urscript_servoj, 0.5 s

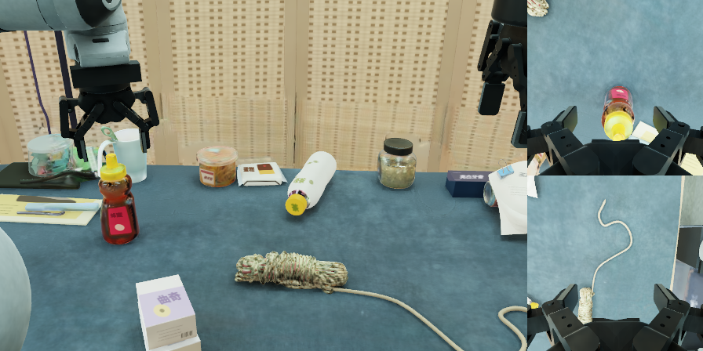R joints -1 -41 1 -152 1 113 45, 340 -245 314, 3 1 -100, -100 0 -3, 85. L joints 6 7 -4 -126 0 133 112, 544 264 185, 0 0 -100, -41 91 0, 85. Camera -158 1 493, 90 3 -44, 3 -100 0
servoj([-0.0098, -0.7091, 0.0172, -2.6566, 0.0181, 1.9760, 0.7826]) # right
rq_move(0) # right
servoj([0.0976, 0.1165, -0.0727, -2.2058, 0.0079, 2.3214, 1.9520]) # left
rq_move(1) # left

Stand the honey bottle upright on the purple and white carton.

servoj([0.1071, 0.1914, -0.0633, -2.1150, 0.0133, 2.3060, 1.9723]) # left
